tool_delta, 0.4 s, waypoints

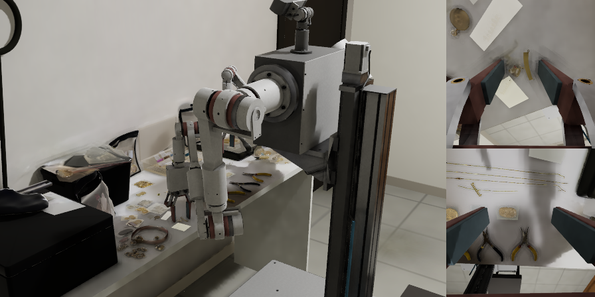R 15 765 2084, 0 100 1, 52 0 85, 76. L -145 851 1647, 0 100 0, 90 0 44, 46. Camera 865, 0 34 94, 100 0 0

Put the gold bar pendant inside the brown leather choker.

R498500503500499500502 L502500503500500500501
